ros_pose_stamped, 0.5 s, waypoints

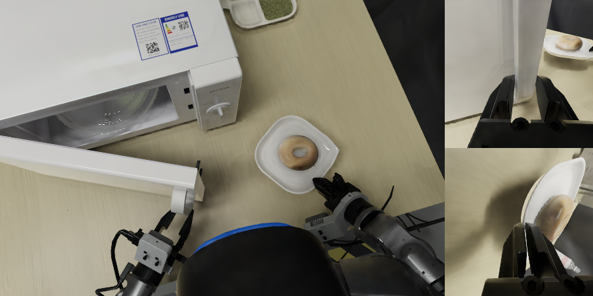R 150 -187 61, 65 23 -72, 61 40 68, 3. L 158 82 108, 73 -66 -21, -67 -74 0, 23. Camera 109 22 708, 24 -6 -97, -26 -97 0
right_pose: {position: {x: 0.1504, y: -0.1874, z: 0.0613}, orientation: {x: 0.469, y: 0.800, z: 0.286, w: 0.242}}
right_gripper: {position: 0.0028}
left_pose: {position: {x: 0.1583, y: 0.0819, z: 0.1076}, orientation: {x: 0.726, y: -0.280, z: 0.587, w: 0.225}}
left_gripper: {position: 0.0232}

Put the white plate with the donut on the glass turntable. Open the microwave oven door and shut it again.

right_pose: {position: {x: 0.1564, y: -0.1650, z: 0.0639}, orientation: {x: 0.416, y: 0.829, z: 0.301, w: 0.222}}
right_gripper: {position: 0.0000}
left_pose: {position: {x: 0.1339, y: 0.0996, z: 0.1093}, orientation: {x: 0.723, y: -0.279, z: 0.588, w: 0.232}}
left_gripper: {position: 0.0000}
